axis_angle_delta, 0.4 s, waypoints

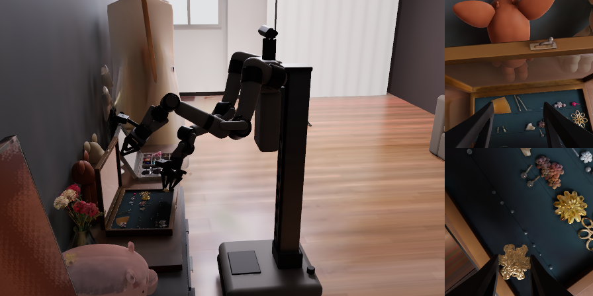R 495 224 61, 33 41 -85, 77 -64 0, 30. L 642 354 283, 68 -10 -72, -16 -99 -1, 48. Base. Camera 437 1914 853, -10 -93 -34, -99 10 0

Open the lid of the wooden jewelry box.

right position: 0.2 0.9 -1.1; rotation: 0.93 -0.32 0.17 0.2; gripper: 2.5
left position: -6.1 4.8 -6.7; rotation: 0.22 0.39 -0.89 24.8; gripper: 5.0
base: 0.0 0.0 0.1
